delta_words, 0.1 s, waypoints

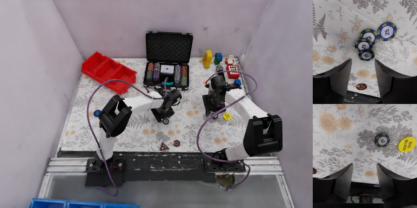R 285 843 443, -4 97 24, 99 0 16, 49. L 24 892 438, -9 96 26, 87 -5 49, 50. Camera 935, -2 86 51, 100 2 0

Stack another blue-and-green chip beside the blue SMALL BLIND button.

R tipaway 0 open 1 L right 3 down 7 near 2 tipaway 0 open 1
